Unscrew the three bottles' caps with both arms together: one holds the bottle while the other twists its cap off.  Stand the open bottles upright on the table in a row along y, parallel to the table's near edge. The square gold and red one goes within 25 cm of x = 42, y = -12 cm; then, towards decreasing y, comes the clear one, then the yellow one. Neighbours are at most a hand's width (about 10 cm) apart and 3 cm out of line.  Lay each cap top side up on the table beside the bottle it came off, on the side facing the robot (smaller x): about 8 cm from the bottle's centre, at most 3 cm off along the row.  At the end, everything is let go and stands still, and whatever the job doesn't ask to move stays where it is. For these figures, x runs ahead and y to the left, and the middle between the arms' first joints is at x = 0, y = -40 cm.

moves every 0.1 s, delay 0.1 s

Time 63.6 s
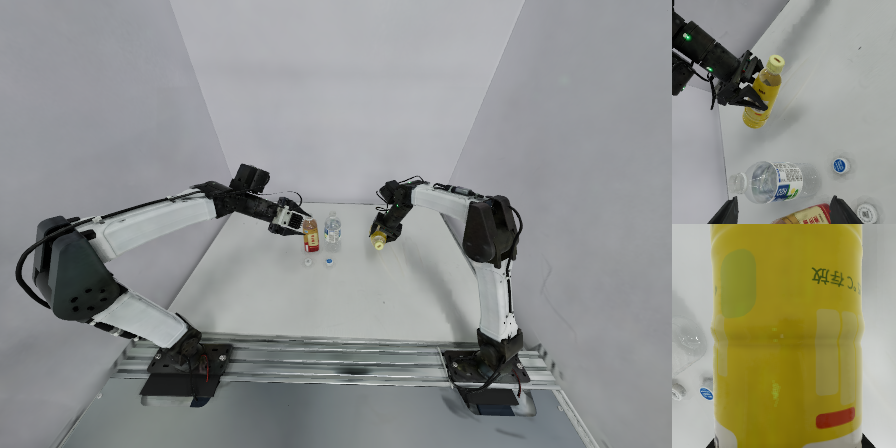C542 R543647392468595505589532467054 L483602364586550511468569435053

R455481473479522511490 L514486477519514521500
R453482471479523511490 L514494480518513522500
R452483468480522511490 L512501484516511523500
R452483465480521511490 L510503486516510523500
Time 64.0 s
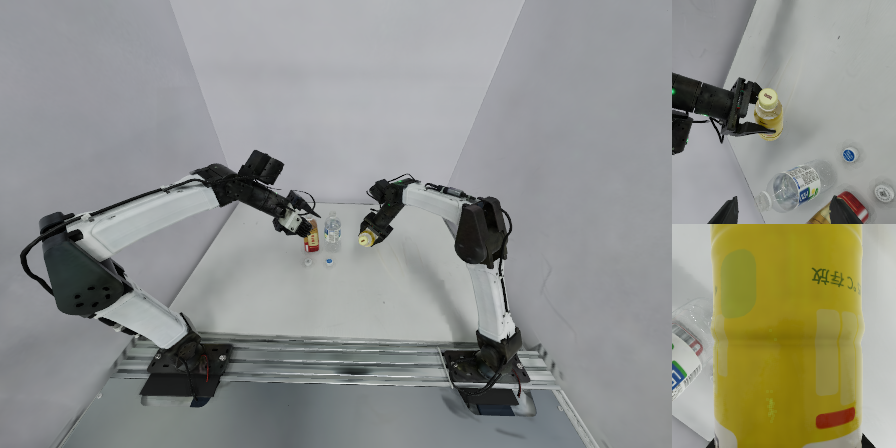C542 R530643386459591496574531441054 L490596356576565510445571456053

R461485473485516509490 L505501490513508518500
R463485471486515510490 L504501493512507517500
R465486468487514511490 L503502495512506516500
R467486467488513511490 L506501495512506515500
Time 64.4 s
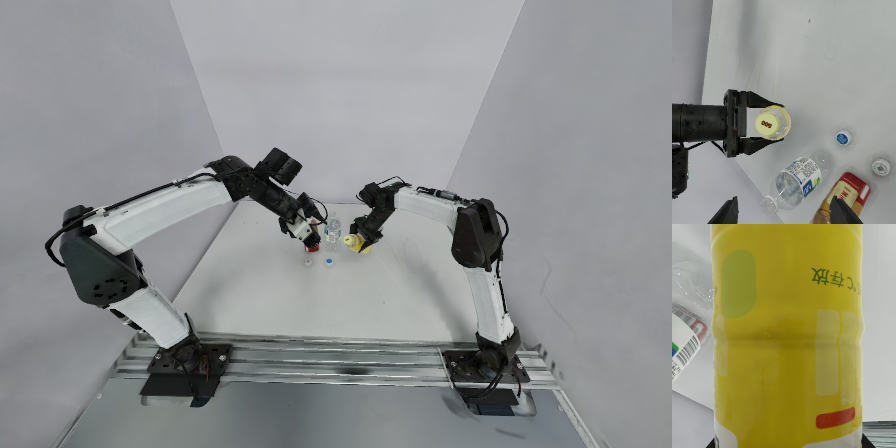C542 R520642379452588491563526427054 L493598353564576512431564468053

R465477466490510513490 L507503494512507515500
R466468470493509514490 L505502495511506514500
R470467473495507514490 L504501497510505513500
R475470475495506513490 L503500497509505511500
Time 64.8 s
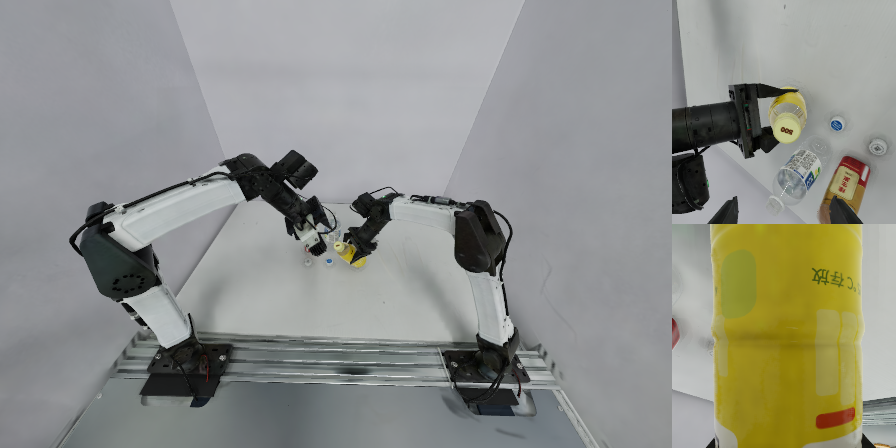C542 R513646370448584485552518416054 L496601352553583516420555478053

R480473481497504511490 L502498497507504507500
R483475485498502509490 L503500497508504509500
R486475487499501508490 L505501497509505511500
R487475487500500508490 L508501497510505512500
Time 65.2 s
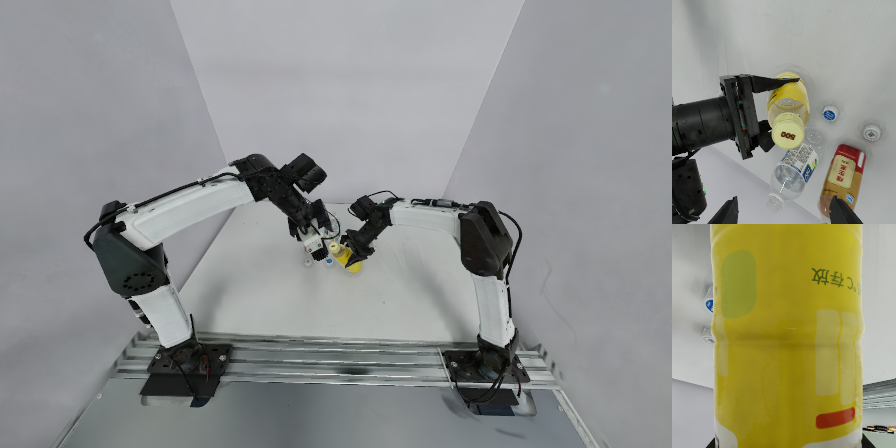C542 R508644365442580485544516412054 L497603352544588521413547484053

R489476486500499507490 L506501497509505510500
R490475488501498507490 L502501498508504509500
R491475490502497506490 L501500499508504509500
R492475491502497506490 L504499499509504509500
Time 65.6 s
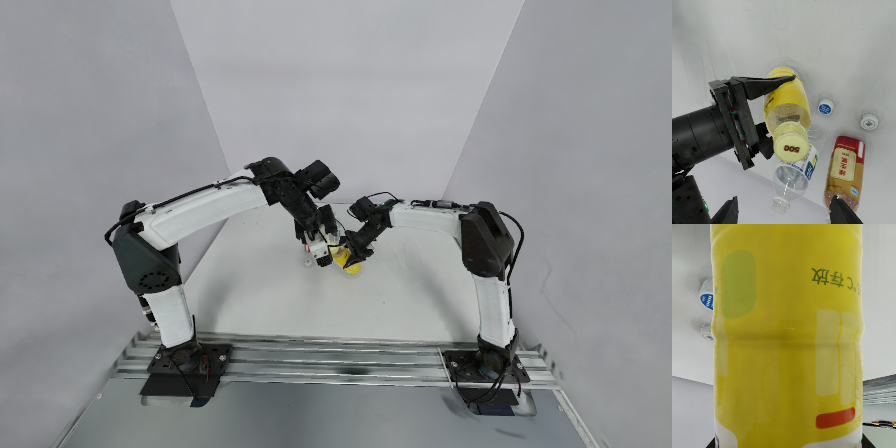C542 R507644364440579485542515411054 L499606352535590525408538490053

R493476490502497505490 L505500498508504509500
R493476490502497505490 L503499497506503507500
R494478491502497505490 L500496498504502504500
R496484494501498504490 L499493498503502501500
